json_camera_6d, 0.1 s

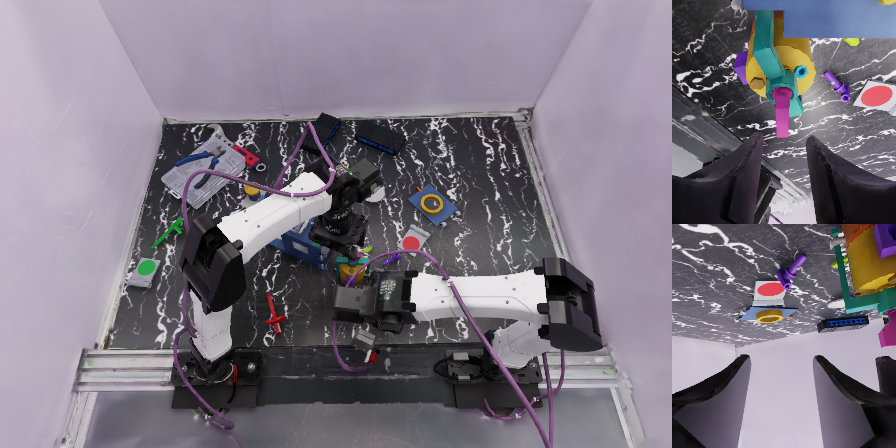R 120 122 877, 10 1 100, -91 -40 9, 47. L 39 55 904, 4 48 88, 42 -80 42, 31. Camera 962, -1 -50 -87
{"right": {"position": [0.120, 0.122, 0.877], "rotation": [-0.396, 0.918, 0.028, -0.913, -0.397, 0.092], "gripper": 0.047}, "left": {"position": [0.039, 0.055, 0.904], "rotation": [-0.906, -0.355, 0.232, 0.422, -0.802, 0.423], "gripper": 0.031}}

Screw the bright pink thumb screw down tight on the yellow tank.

{"right": {"position": [0.086, 0.136, 0.886], "rotation": [-0.261, 0.964, 0.052, -0.960, -0.264, 0.087], "gripper": 0.047}, "left": {"position": [0.039, 0.055, 0.904], "rotation": [-0.906, -0.355, 0.232, 0.422, -0.802, 0.423], "gripper": 0.030}}
